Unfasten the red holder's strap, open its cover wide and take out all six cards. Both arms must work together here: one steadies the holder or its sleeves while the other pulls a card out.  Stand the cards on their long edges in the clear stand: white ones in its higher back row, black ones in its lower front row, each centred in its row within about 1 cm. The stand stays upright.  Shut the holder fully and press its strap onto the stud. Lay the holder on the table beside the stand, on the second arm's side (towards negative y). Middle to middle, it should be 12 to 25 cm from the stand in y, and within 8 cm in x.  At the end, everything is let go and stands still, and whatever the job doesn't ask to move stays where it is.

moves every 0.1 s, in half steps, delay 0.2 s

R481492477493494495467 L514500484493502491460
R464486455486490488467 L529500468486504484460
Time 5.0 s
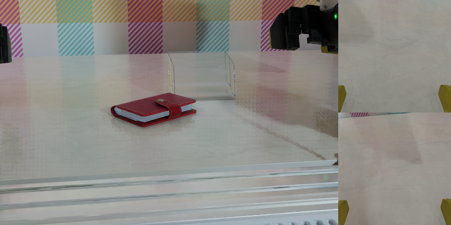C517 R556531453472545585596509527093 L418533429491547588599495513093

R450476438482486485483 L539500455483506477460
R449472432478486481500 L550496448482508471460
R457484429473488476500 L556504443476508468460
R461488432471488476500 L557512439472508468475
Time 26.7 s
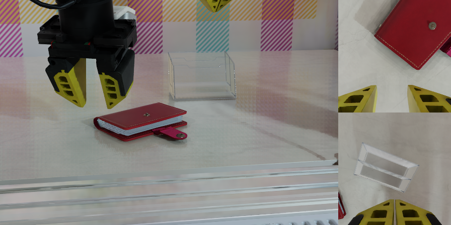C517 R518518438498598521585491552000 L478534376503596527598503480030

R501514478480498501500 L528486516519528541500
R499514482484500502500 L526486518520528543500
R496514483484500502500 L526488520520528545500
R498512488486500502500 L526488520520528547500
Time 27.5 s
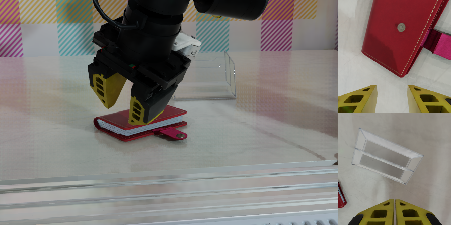C517 R518520434498599511584495554000 L487537376472587540580544458030

L514484516514518530500
L514484516512518530500
L520488515512520530500
L516490512510518528500
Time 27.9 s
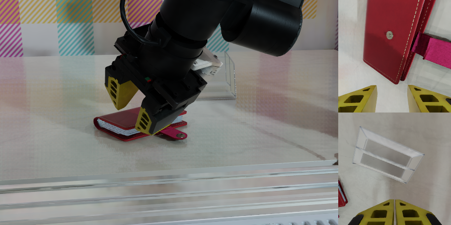C517 R518520434498599511584496554000 L489538377462580547567559454030

L515486508511520534500
L516482504513524540500
L513482506511520534500
L505480507509514523500
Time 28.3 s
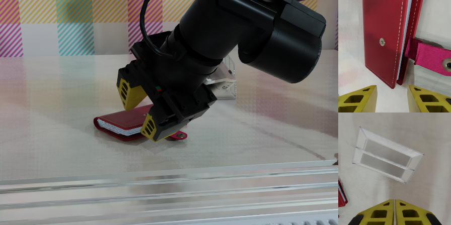C517 R518520434498599511584496554000 L492539377455572553552570451030

L501478510506508515500
L505478511505506509500
L507482509505506507500
L507484509505506507500
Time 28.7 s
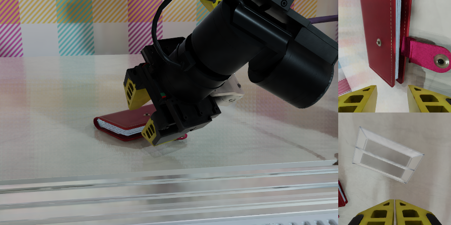C517 R518520434498599511584496554000 L492539377452567556545574450030

L505488507503504505500
L501494504
hold
hold
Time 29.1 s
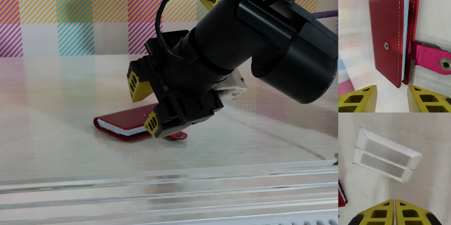C517 R518520434498599511584496554000 L493537378452565558543576451030

hold
hold
hold
hold
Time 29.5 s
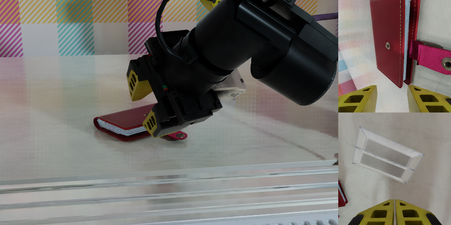C517 R518520434498599511584496554000 L493537378451564559541577451030

L500508502502500500500
L497518506
L493522509
L492522511
L492520511
L490520513
L486520516
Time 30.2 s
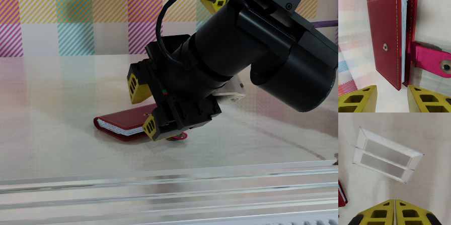C517 R518520434498599511584496554000 L493538378451563560540577450030

L486518514
L488514516
L490512517
L490510515
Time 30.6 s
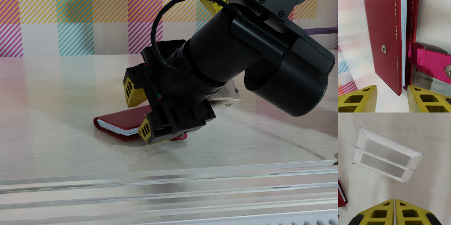C517 R518520434498599511584496554000 L491539379450563559539578450030

L492508511
L497506508503498494500
L497504508503498494500
L497504508503498494500
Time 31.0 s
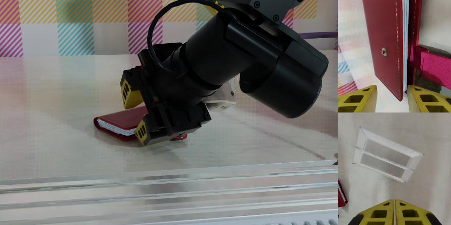C517 R518520434498599511584496554000 L490540381450563559538578450030

L497504506503498494500
L497504506503498494500
L499502504
hold
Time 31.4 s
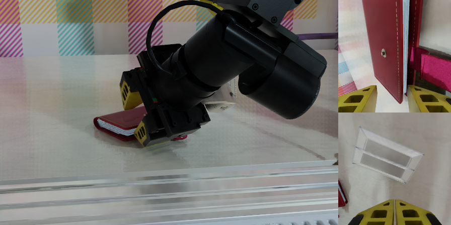C517 R518520434498599511584496554000 L490541381450563560538578451030

hold
hold
hold
hold
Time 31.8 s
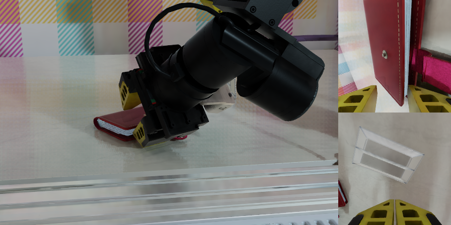C517 R518520434498599511584496554000 L490541381450562561538578451030

hold
hold
L500498500
L497498504
L495498505
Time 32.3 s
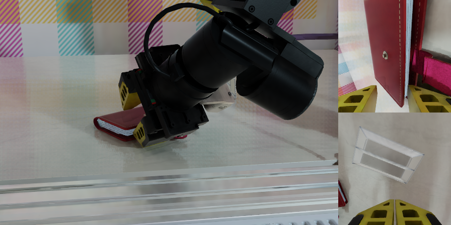C517 R518520434498599511584496554000 L490541382451562561539578452030

L493496505
L493494505500500502500
L494490503501502504500
L493484505
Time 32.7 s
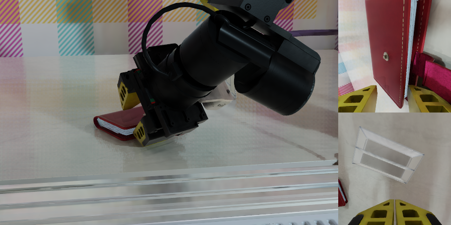C517 R518520434498599511584496554000 L489541383451563560541577452030

L495478507501502506500
L494472511501502506500
L496466514501502506500
L498460514501502506500
